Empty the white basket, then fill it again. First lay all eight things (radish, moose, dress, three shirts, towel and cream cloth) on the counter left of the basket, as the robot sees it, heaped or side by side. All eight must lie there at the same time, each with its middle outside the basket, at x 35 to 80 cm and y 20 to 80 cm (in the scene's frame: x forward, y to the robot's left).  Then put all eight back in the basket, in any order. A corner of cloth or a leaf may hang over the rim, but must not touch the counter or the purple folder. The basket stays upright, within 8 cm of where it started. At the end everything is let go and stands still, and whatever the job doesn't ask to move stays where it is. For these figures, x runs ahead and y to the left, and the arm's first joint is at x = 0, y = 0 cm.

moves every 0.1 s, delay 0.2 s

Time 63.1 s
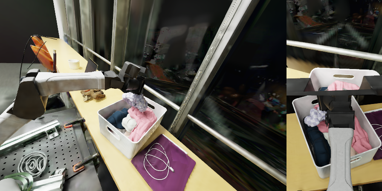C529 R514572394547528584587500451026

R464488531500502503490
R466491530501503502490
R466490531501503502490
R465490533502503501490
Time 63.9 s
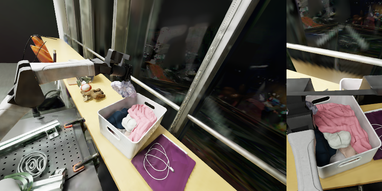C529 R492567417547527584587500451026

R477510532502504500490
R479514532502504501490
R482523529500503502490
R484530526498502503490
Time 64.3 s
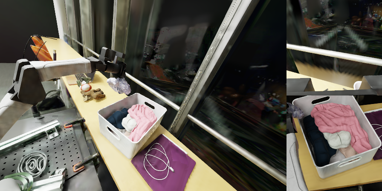C529 R483569427549526583586499450026

R488528520498502503490
R491532515496502504490
R493535511495502504490
R494533509495501504490
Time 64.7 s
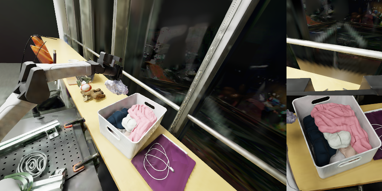C529 R477578434549530582586499449026

R495540508494501505490
R495547506492501506490
R495547505492501506490
R494552505491501507490
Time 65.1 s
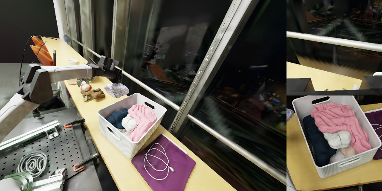C529 R476587437548535580586499449026

R492554505491501507490
R492548503492500507490
R490547504492500507490
R488548504492500507490
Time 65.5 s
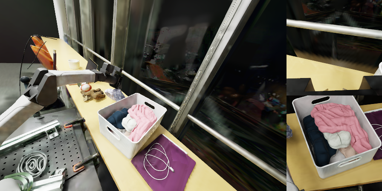C529 R477600437548543577585499448026

R488545505493500506490
R487546505493499506490
R487544506494499505490
R487542506495499505490
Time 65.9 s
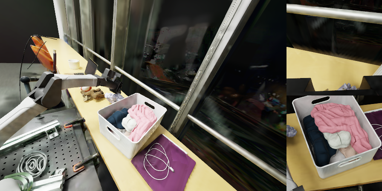C529 R476612437547549574585499447025

R488537506496499505490
R489534505496499504490
R490532504496500504490
R491529504497500503490
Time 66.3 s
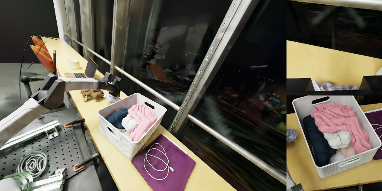C529 R475621438545553572585499447025

R491527504497500503490
R491525504497499503490
R491526503497499504490
R490526503497499504490
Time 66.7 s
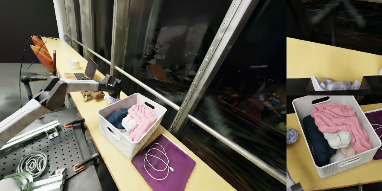C529 R475625439545554571585499447025

R490525503497500503490
R490521503498500503490
R491519503498499503490
R490519502498499503490
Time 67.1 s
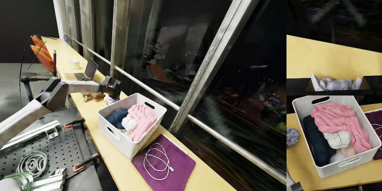C529 R475628439545555571585499447025

R490520501497499504490
R490521501497499504490
R490520501497499504490
R490519501497499504490
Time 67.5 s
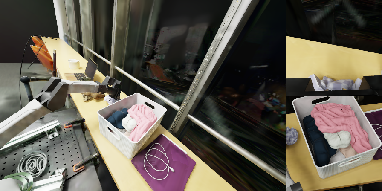C529 R475628439545554571585499447025

R492513500497499503490
R495505500
R497499499
R498499499
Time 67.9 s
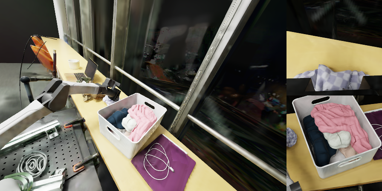C529 R473633439544556570585500447025

hold
hold
hold
hold
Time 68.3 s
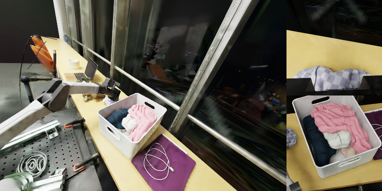C529 R472633439543557570585500447025

hold
R501498501
hold
R501498501
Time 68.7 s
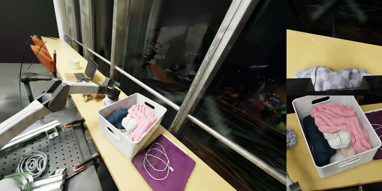C529 R472633439543558569585500447025

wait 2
R501498501
hold
R501499501501500499534
R501499501501500499534
R501499501501500499533
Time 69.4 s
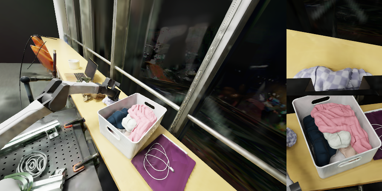C529 R472633439543558569585500447025

R501499500501500499512
hold
hold
hold
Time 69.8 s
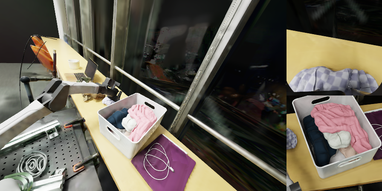C529 R472633439543558570585501447060

R501497499
R501495500
R501480500502501499500
R501466500503501498500
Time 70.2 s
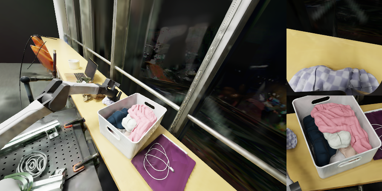C529 R472634439543558570585501448059

R502444499505501497500
R502423499508501495500
R502427499508500495500
R509423489507501496500
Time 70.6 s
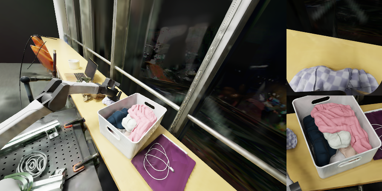C529 R472631439543557570585501448059

R515428478504501497500
R520439463500501500500
R530444451498502501500
R536448442497503502500
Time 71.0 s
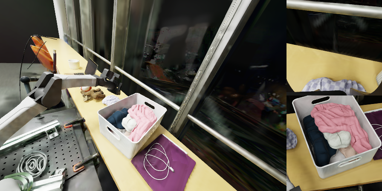C529 R473612438545550574586500448059

R535451439497503502500
R527462445496501503500
R518470452496499503500
R513476458496498503500
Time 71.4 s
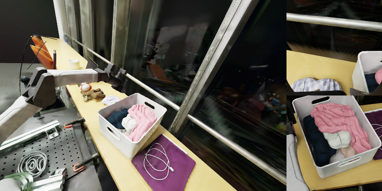C529 R486597423548551571583500444059

R512478459497498503500
R515477458498499502500
R517475456499500502500
R519478454498500502500
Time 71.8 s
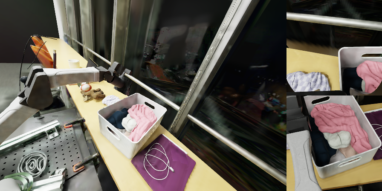C529 R492594410546555569583500444059

R518485454497500502500
R517489455497499503500
R516489456498499502500
R516488456498499502500
